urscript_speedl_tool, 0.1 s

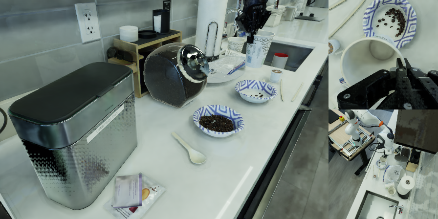R 298 189 740, 12 99 3, -90 12 -41, 4. Camera 401, 0 54 84, 100 -1 0

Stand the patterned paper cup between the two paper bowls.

speedl(in_tool([0.041, 0.065, -0.007, 0.01, 0.01, -0.04]), a=5)
rq_move(255)
